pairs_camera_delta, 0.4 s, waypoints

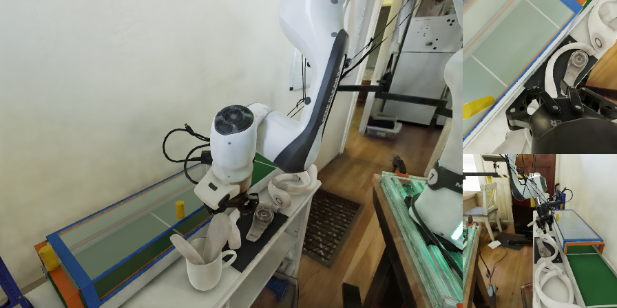R -2 176 636, -2 71 71, 100 -2 5, 53. Camera 514, 0 -91 -42

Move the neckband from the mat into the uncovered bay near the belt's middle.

position x=-4 y=+34 z=+29 rotation rx=-0.3 ry=+0.2 rz=-0.3 grip=+1
